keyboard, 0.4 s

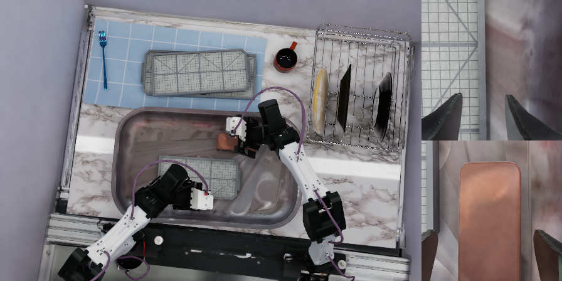R 78 1419 198, -79 61 2, 7 7 99, 69. L -51 1422 16, 70 71 -5, -6 -1 -100, 32. Camera 1505, 0 99 14, 100 0 0

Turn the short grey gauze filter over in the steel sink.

R> a3 r1 s1
